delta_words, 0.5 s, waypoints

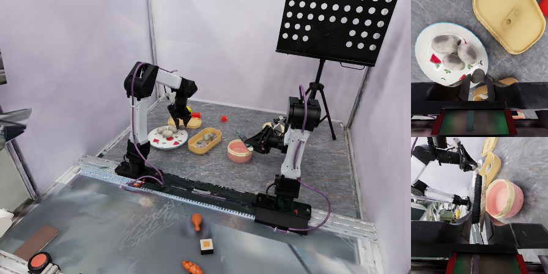R 195 713 1014, -80 17 58, 36 91 22, 32. L -123 747 1214, -18 93 32, 86 -1 51, 38. Camera 817, 0 56 83, 100 0 0

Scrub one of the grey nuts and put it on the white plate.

R right 0 tipaway 0 close 32 L left 2 down 31 near 5 ccw 1 tipleft 1 close 38
